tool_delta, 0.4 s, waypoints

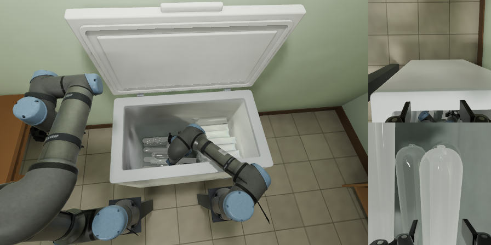R 58 1611 502, 20 91 36, -7 -35 93, 57. L -434 778 228, 0 100 0, -10 0 99, 64. Camera 1688, 5 92 39, 100 -5 0

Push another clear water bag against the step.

R502502467499500500508 L500500500500500500499
